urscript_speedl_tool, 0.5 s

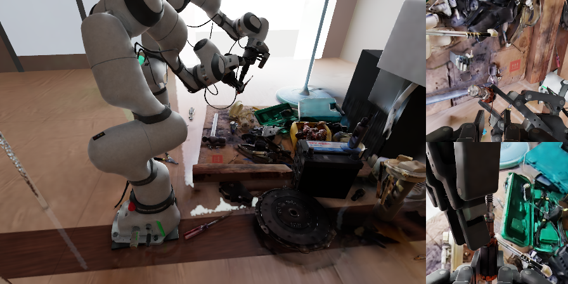R 141 411 1091, 55 70 45, 63 0 -78, 23. L 144 372 1116, -36 71 -61, 4 -64 -76, 26. Camera 642, 0 56 83, 100 0 0

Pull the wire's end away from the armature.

speedl(in_tool([0.000, 0.000, 0.000, 0.00, 0.00, 0.00]), a=5) # right
rq_move(255) # right
speedl(in_tool([0.000, 0.001, 0.000, 0.00, 0.00, 0.00]), a=5) # left
rq_move(180) # left
